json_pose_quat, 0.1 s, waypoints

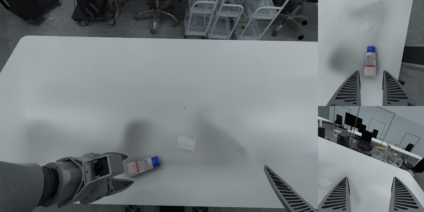R 366 -266 223, 93 -1 -36, 12 -93 34, 119. L 366 150 77, 14 -37 -92, -95 -31 -2, 66. Camera 338 52 589, 44 -1 -90, 0 -100 1
{"right": {"position": [0.366, -0.266, 0.223], "rotation": [0.106, 0.810, 0.147, 0.557], "gripper": 0.119}, "left": {"position": [0.366, 0.150, 0.077], "rotation": [0.111, 0.790, -0.579, 0.169], "gripper": 0.066}}

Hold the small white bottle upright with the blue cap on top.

{"left": {"position": [0.372, 0.144, 0.075], "rotation": [0.116, 0.782, -0.594, 0.150]}}
